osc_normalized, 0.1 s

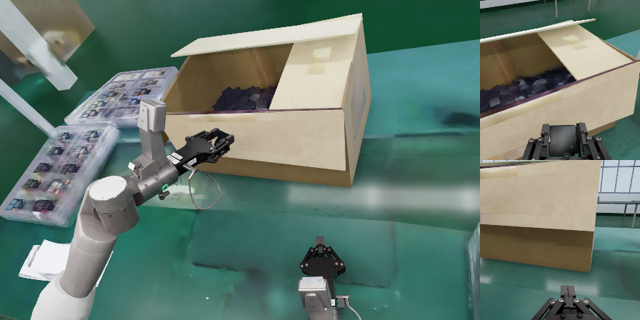R 431 -96 96, 99 16 0, 16 -99 0, 0. L 559 100 306, 85 -42 -33, -45 -89 -2, 39. Camera 147 -209 759, 56 40 -73, 24 -92 -32

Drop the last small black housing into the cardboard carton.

[0.000, 0.000, 0.000, 0.000, 0.000, 0.000, 1.00, 0.077, 0.016, 0.038, -0.009, -0.007, 0.037, 0.30]
